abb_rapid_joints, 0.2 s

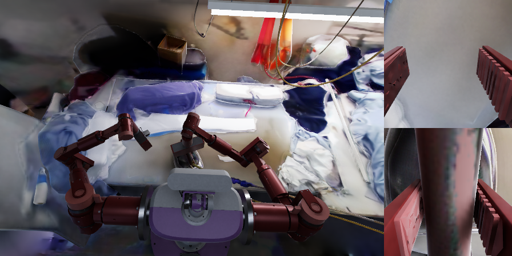R joints 160 -104 -141 -82 50 127 51, 352 41 102, 12 -2 -99, 37 -93 6, 32. L joints 28 56 -34 -120 -74 109 -26, 388 281 129, 9 -11 -99, -75 -67 1, 49. Camera -99 28 1179, 49 0 -87, 4 -100 3
T_ROB_R: MoveAbsJ [160.3,-104.5,-140.8,-81.7,49.6,126.6,51.4], vmax, fine, tool0;
T_ROB_R: g_MoveTo 31.6;
T_ROB_L: MoveAbsJ [27.7,55.6,-34.3,-119.8,-74.1,108.7,-26.0], vmax, fine, tool0;
T_ROB_L: g_MoveTo 49.2;

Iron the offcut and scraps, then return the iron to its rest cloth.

T_ROB_R: MoveAbsJ [158.9,-104.9,-139.9,-81.7,47.2,127.0,49.9], vmax, fine, tool0;
T_ROB_R: g_MoveTo 0.0;
T_ROB_L: g_MoveTo 49.6;
